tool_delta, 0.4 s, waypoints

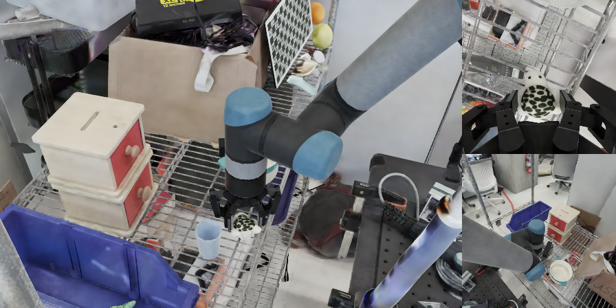R 27 724 599, 0 100 0, 100 0 7, 52. Camera 741, 0 67 74, 100 0 0

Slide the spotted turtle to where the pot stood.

R520486477500500500492
